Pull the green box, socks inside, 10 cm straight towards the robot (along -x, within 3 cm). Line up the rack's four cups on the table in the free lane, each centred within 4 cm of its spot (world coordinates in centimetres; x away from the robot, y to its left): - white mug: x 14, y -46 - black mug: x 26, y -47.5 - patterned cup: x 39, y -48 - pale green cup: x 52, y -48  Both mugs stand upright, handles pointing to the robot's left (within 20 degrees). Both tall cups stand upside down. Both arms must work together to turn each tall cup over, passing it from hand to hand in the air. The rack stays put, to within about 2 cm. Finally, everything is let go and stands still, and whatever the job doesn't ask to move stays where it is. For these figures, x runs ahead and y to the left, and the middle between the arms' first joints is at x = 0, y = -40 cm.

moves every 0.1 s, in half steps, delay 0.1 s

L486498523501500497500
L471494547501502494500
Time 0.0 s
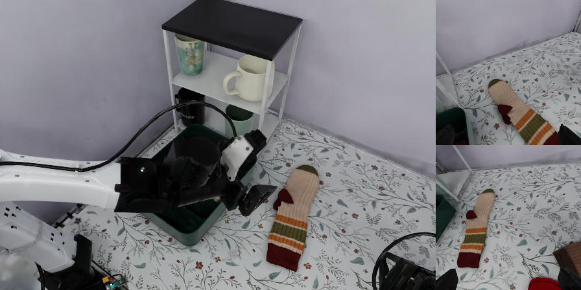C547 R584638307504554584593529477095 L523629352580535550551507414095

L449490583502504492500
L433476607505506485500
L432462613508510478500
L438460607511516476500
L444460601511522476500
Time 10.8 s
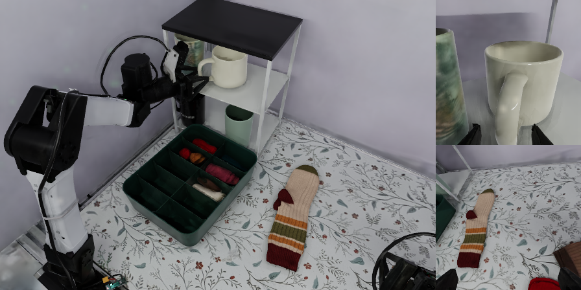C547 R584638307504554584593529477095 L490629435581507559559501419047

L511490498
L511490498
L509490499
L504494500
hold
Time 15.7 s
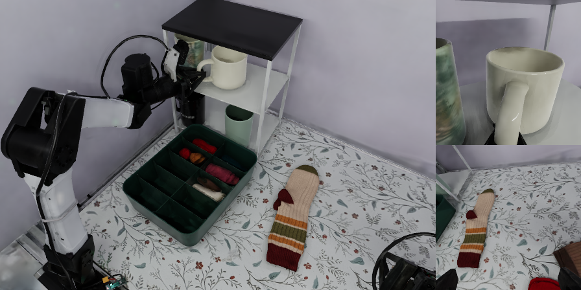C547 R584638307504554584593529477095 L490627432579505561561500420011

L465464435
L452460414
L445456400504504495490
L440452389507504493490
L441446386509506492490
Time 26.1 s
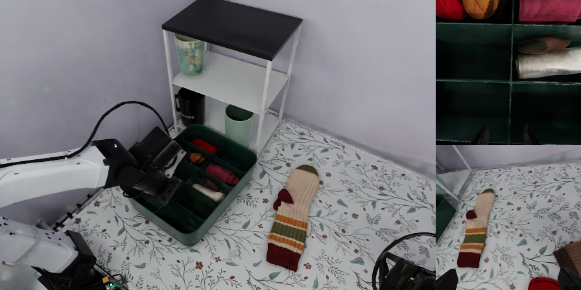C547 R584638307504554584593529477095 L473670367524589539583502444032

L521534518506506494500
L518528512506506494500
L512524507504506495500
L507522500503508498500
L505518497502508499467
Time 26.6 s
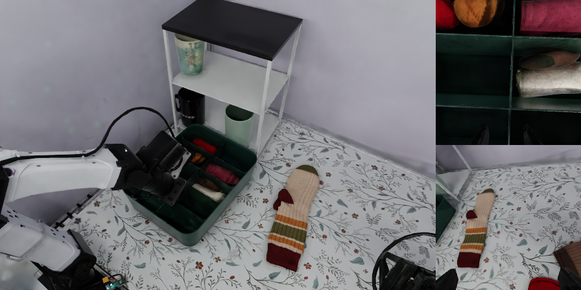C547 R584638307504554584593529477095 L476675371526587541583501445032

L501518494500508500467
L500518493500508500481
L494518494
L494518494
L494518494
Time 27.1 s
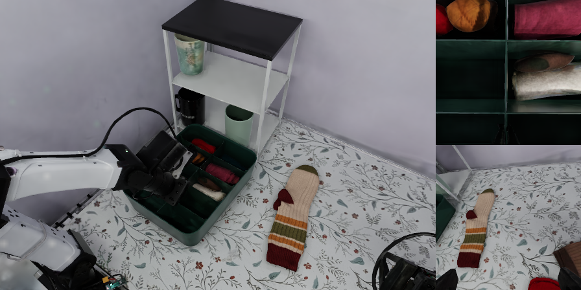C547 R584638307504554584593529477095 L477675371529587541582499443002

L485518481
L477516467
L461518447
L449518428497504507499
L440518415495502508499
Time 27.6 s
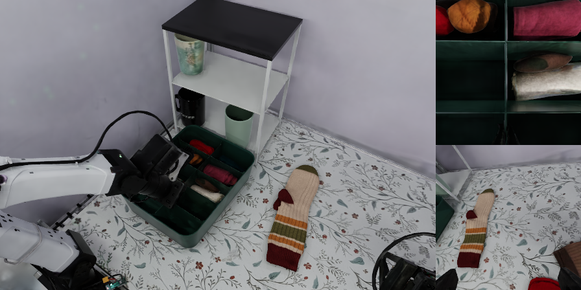C547 R584638307504554584593529477095 L475675369531585543582499443002

L437518410494502509499
L437518410494502509499
L436518413495502510499
L444518424495500510499
L451518439495498510499
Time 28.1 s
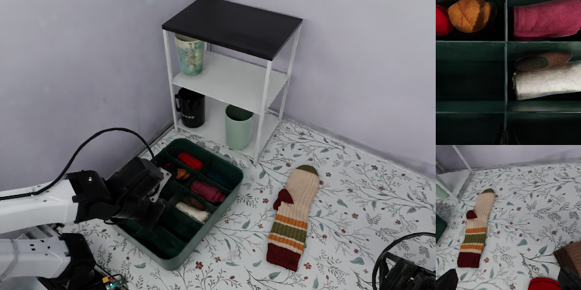C547 R584638307504554584593529477095 L466674354532585542581499442002

L458518458495498510499
L465516468497496509499
L471514478495498508499
L477514484497498507499
L484514489497498507527
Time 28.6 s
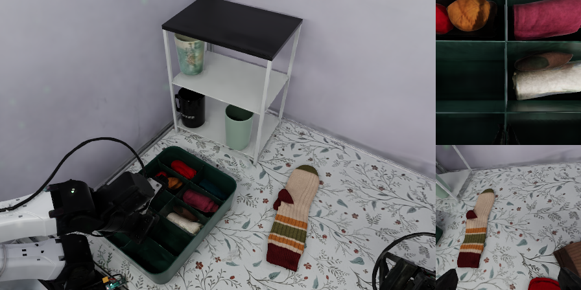C547 R584638307504554584593529477095 L462674348531585542581499442002

L486514490499500506527
L487512491499498506523
L489512490
L490512492
L491510494
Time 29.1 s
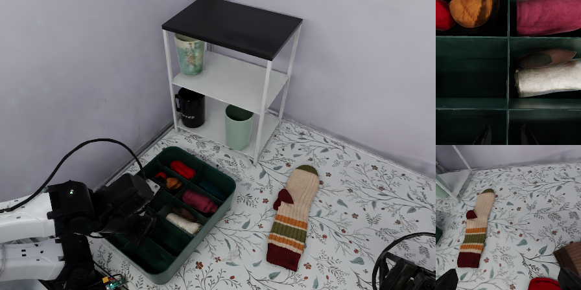C547 R584638307504554584593529477095 L461675347530586542582500442028

L495506496
L496482493
L493464490
L490432488
L491404489502498499500
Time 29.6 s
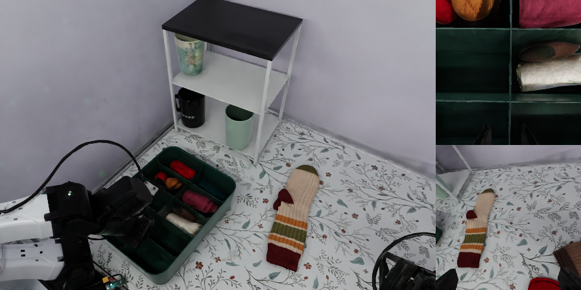C547 R584638307504554584593529477095 L459674346528586542582501442028

L502390511515490493511
L508392528524484489511
L516404554537472488521
L524404575549464483515
L534402590555458479524
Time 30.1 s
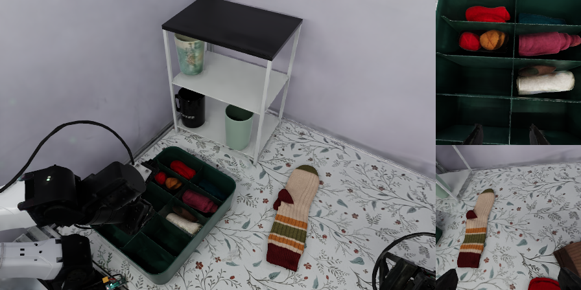C547 R584638307504554584593529477095 L460658348529580552585503448047

L543392601563456472515
L551380608568454466523
L556374609570456462514
L557374611570454464518
L557374613568452466510
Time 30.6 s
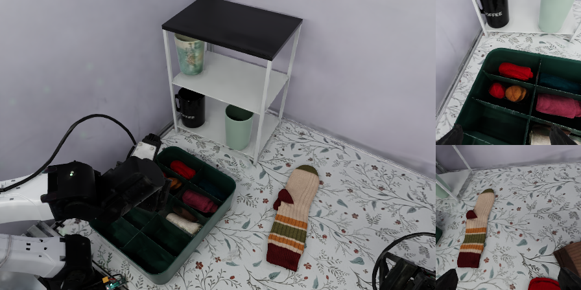C547 R584638307504554584593529477095 L465647363519558580595510470081

L554376617567448471511
L550380622566444477505
L548384626562440482500
L545390625560438485500
L540396624558438486500
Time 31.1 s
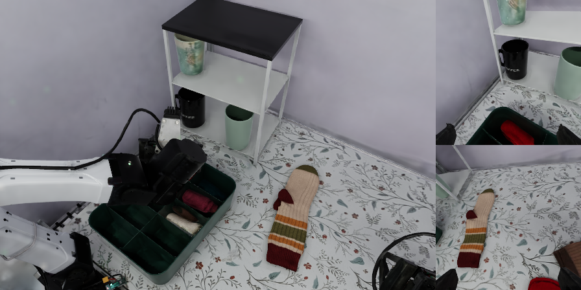C547 R584638307504554584593529477095 L476637384495529596599511502093

L535404620555438489500
L523434609543452489500
L513456601530464488500
L503464586520480487500
L503464579516488487500
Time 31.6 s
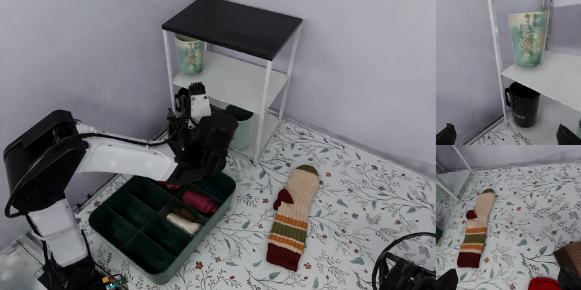C547 R584638307504554584593529477095 L483632406466506594594507533093

L506464553512496490500
L507470533509500492500
L509474521507502496500
L508476516504502495500
L508478516505502497500
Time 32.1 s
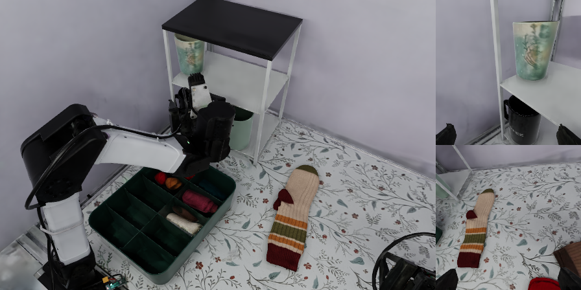C547 R584638307504554584593529477095 L483630410463504593593503537093

L508480516
L505484516
L503492512
L502494506
hold
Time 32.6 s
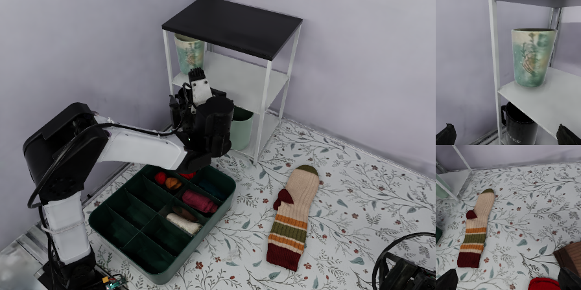C547 R584638307504554584593529477095 L483627412463503593593501537093

hold
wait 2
L501502513
L504502528
L508502552
L509504566
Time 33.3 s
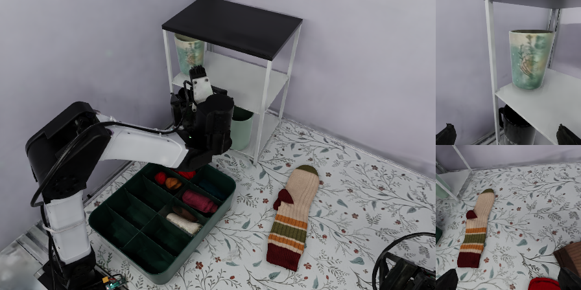C547 R584638307504554584593529477095 L484627415463502593593501537093

L512504573498502501493
L514504574498504501493
L514502574498504501492
L513504572
L507508569496504505500
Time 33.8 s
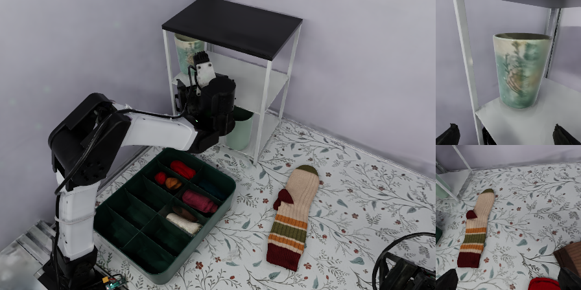C547 R584638307504554584593529477095 L486626429463502593593498537085

L500512567494504506500
L492512562494504506500
L489510560494504506500
L487510558494504506500
L486510556493504504500
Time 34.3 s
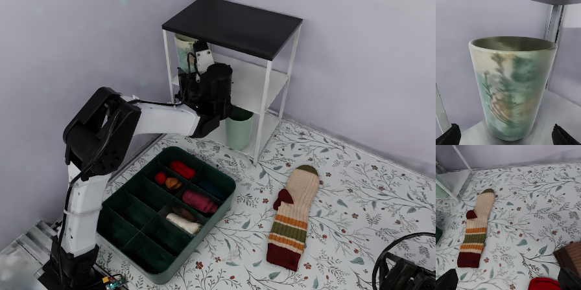C547 R584638307504554584593529477095 L484627442463502593593498537084

L488510551495504503500
L489510543495504503500
L495510532495502503500
L496510524495502503500
L499508517495502503500
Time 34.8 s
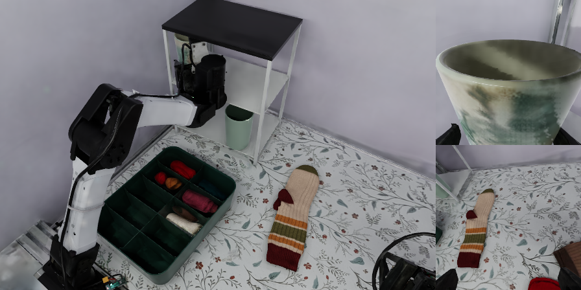C547 R584638307504554584593529477095 L481627451463502593593499537084

L499510510495502503500
L499508506
L499510503
L501510502
L501508502
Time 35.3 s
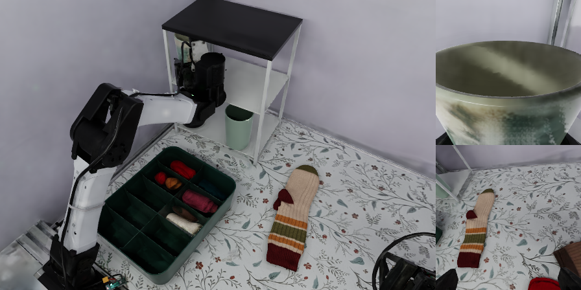C547 R584638307504554584593529477095 L481627453464503593593499536084

L499508503
L499508503
L498506501
hold
hold
hold
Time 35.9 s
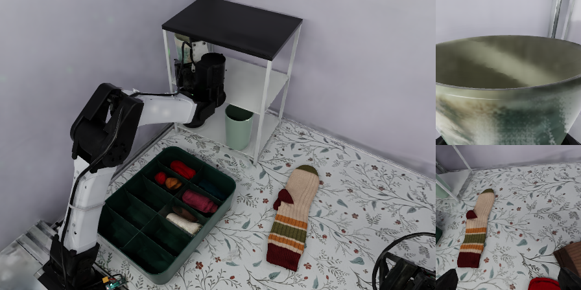C547 R584638307504554584593529477095 L481628453464504593593501536084

hold
L500498500502500499460
L500498500502500499460
L500498500502500499460
L500498500502500499460
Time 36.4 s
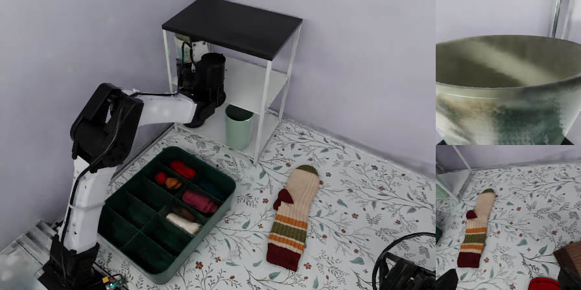C547 R584638307504554584593529477095 L481628453464504593593501536074

L500498500502500499460
L503498491502502499490
L507498481502504499490
L513498468502512499490
L518498455500518500490
L522500445498534501490
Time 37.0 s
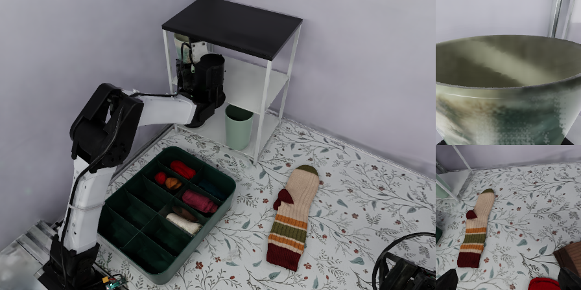C547 R584638307504554584593529477095 L481628452465503594594500535074

L527500442498546504490
L531500442499560503490
L537498443499570503490
L539498446499578503490
L538500449498582501490
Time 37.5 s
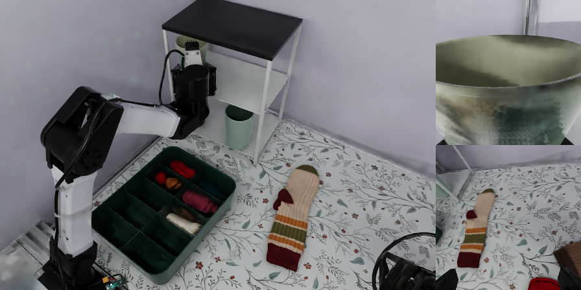C547 R584638307504554584593529477095 L484628443497503600600500503074

L534498457498568501490
L534498461500554500490
L534500468500536500490
L531500471500526500490
L523500476500518500522
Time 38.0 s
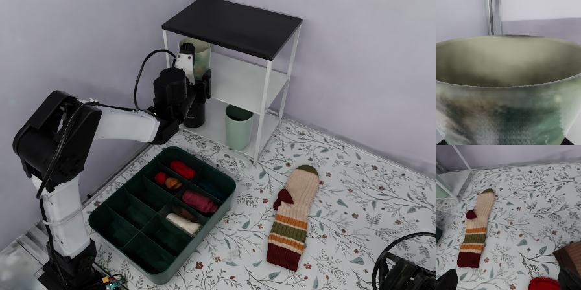C547 R584638307504554584593529477095 L486628439522504597598501478074

L515498479500512500522
L511500481499510498521
L505496482499506498500
L502490484
L502484489
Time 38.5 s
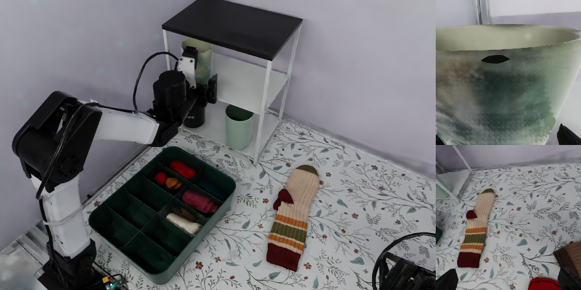C547 R584638307504554584593529477095 L488630438528505596596501472094

L500484493
L499484498509500496500
L500484500514500496500
L501468502523500492500
L502450503531500489500
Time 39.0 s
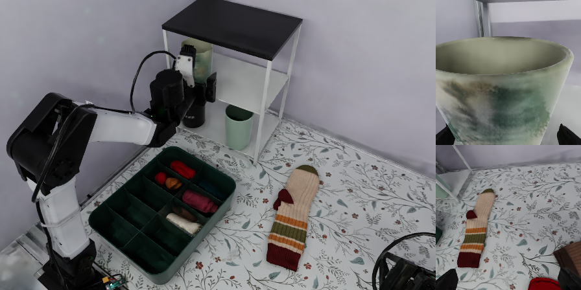C547 R584638307504554584593529477095 L487627436528502596596500472094

L504442509532498491500
L507446515529498493500
L509454521524498496500
L509452525521498499500
L510458522518498498500
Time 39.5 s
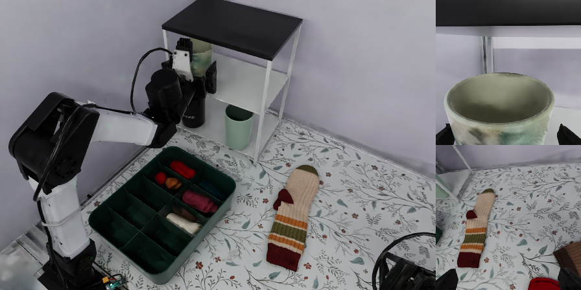C547 R584638307504554584593529477095 L488617437528486595596499471094

L509468518513500499500
L507486515508500502500
L507496515507500503500
L507496515507500503460
L507496515506500501460
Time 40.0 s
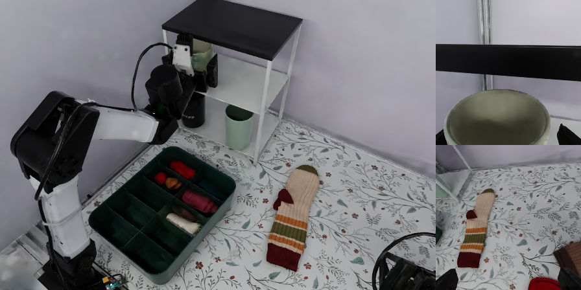C547 R584638307504554584593529477095 L488614437528483594596499472088

L508498512504500502460
L503498508503498501460
L499498506501498502460
L497500502501498502460
L497500502
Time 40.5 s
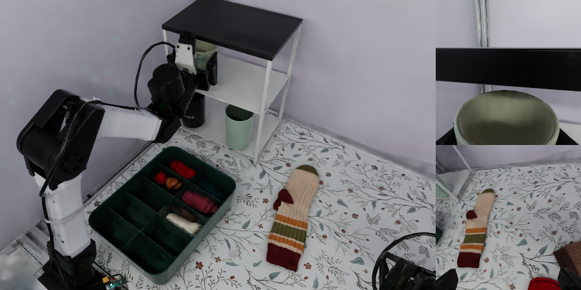C547 R584638307504554584593529477095 L489614439529481594596500471081

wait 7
L497490499
L496480498
L496470491
L494462483
L487458461496500498490
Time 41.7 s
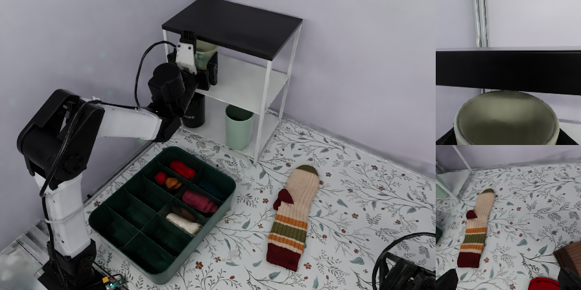C547 R584638307504554584593529477095 L490614439529481594596501471081

L479454438493500500490
R493498504504502509500 L472454413488500500490
R487496509507504519500 L469452396487500499490
R475494516513506535500 L476454385485502495490
R466492522518508546500 L480462380483504492490
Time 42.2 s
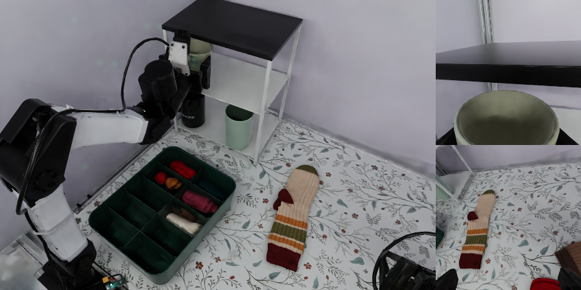C547 R584637308503552585592533477095 L485611430528491596596504472081

R460496526519508555500 L502480382477508479490
R454496528520508561500 L524500387472510468490
R453494530521508562500 L558518394464514452490
R455490529524510563500 L578532400459514441490
R453486530524510563500 L585534403458514432490
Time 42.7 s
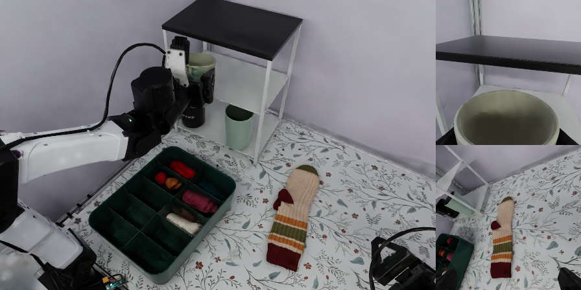C547 R578636312495543590577560476095 L491610410534502594594492466081

R453484530525510565500 L584528405457512426490
R455482529525510565500 L583524411457510423490
R459480529525510565500 L585528414456510421490
R461480528527512564500 L588528415455510422490
R464478528527512564500 L589524414455510419490
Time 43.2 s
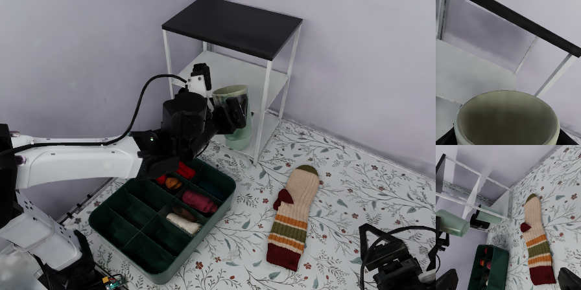C547 R570635317487528595550584482095 L510618393548513587580454463081

R465478527527514564500 L589514414456508417490
R469476525527514564500 L591502415456508414490
R470472524527516564500 L592492417457508411490
R470474524527514564500 L594480418456508407490
R484478515521512548500 L599470417457508404490
